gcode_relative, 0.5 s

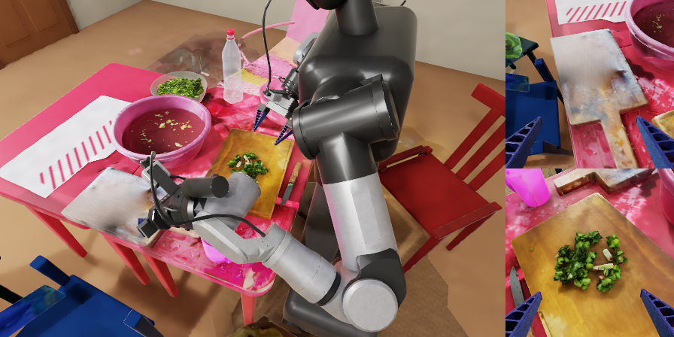R 218 -80 129, 31 72 -62, 88 -46 -9, 103. L 349 332 204, 80 -18 -57, -24 -97 -3, 103. Camera -8 623 793, 24 -62 -75, -93 -37 1

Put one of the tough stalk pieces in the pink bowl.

T1 G91 G1 X27.4 Y32.1 Z-11.6 A-20.2 B9.1 C7.8 S17.2
